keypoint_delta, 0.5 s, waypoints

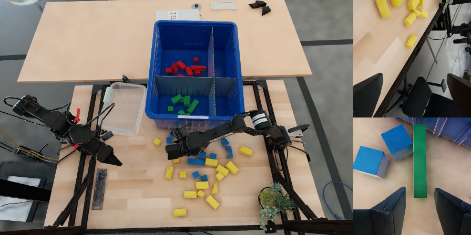R 18 988 346, -19 87 46, 93 0 38, 27. L -240 803 201, 71 57 -42, 46 -82 -35, 67. Camera 1026, -1 90 44, 100 1 0

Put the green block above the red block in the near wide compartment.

R496519510526499510476499490 L500500501502496496498504500
